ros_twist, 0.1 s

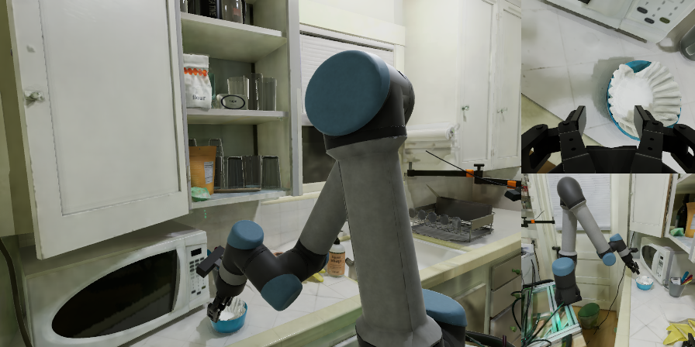R 474 -64 95, 43 -29 -85, -14 -96 26, 50. Camera 93 556 526, 38 -92 -9, -93 -37 -3

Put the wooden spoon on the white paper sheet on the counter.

twist: {linear: {x: -0.002, y: 0.007, z: 0.015}, angular: {x: 0.00, y: 0.00, z: 0.00}}
gripper: {position: 0.051}
